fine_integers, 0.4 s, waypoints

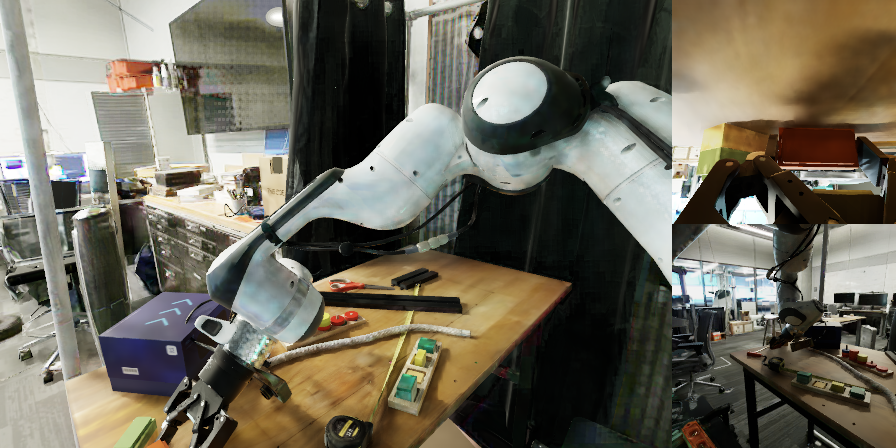R 582 370 16, -3 76 -65, -100 -4 0, 64. Camera 93 461 471, 71 -65 -25, -68 -73 -5
58153,37018,1634,-17467,16768,8066,6353

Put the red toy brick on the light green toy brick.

57729,36867,3364,-17401,16797,8132,2336
